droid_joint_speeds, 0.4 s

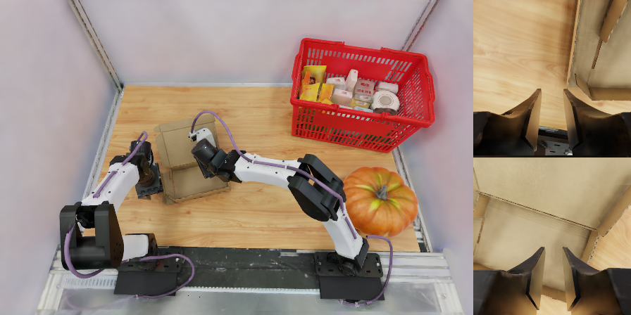R joints 60 124 92 -15 17 21, 308 143 69, 58 40 -71, 55 -84 -3, 26. L joints 3 74 40 -43 -5 -14, 207 319 53, 23 9 -97, 31 -95 -2, 31. Camera -164 17 952, 50 3 -87, 3 -100 -2

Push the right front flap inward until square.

[0.01, 0.06, -0.06, 0.11, 0.01, 0.00, 0.71, 0.01, 0.00, 0.00, 0.00, 0.01, 0.00, 0.67]
